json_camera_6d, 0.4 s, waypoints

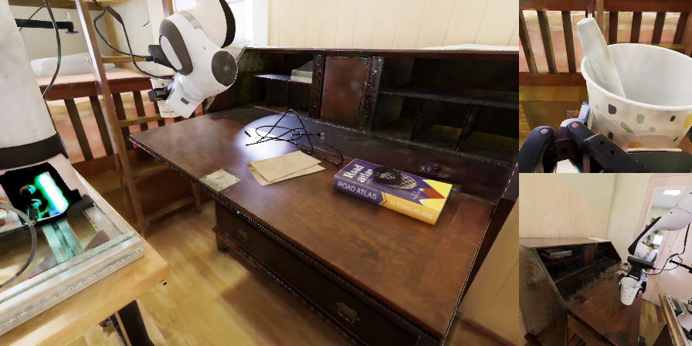R -290 -241 797, -64 -6 77, 74 -31 59, 77. Camera 268, -1 -89 -46
{"arm": {"position": [-0.290, -0.241, 0.797], "rotation": [-0.208, -0.948, -0.243, 0.741, -0.315, 0.593], "gripper": 0.077}}

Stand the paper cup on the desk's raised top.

{"arm": {"position": [-0.188, -0.351, 0.792], "rotation": [-0.139, -0.967, -0.213, 0.897, -0.214, 0.386], "gripper": 0.078}}
